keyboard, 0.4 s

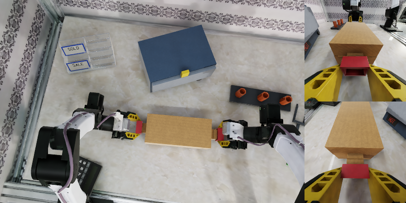R 256 900 97, -76 65 8, 9 -1 100, 46. L -57 910 126, 96 28 -10, -9 -3 -100, 46. Camera 946, 0 97 24, 100 0 0

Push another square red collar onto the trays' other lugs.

R> x46 L> x46
